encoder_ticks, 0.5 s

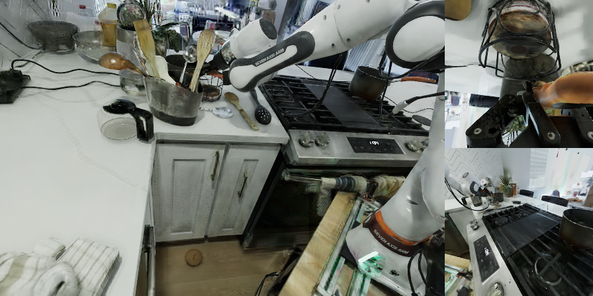R joints 7 25 -10 -106 -1 180 7, 814 -35 119, 74 -9 -66, 11 99 0, 28. Camera 214 620 451, 43 -65 -63, -74 -65 16
2125,2335,1932,846,2031,4094,2126,28

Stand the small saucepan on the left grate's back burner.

1955,2303,2097,856,2090,4070,2037,0
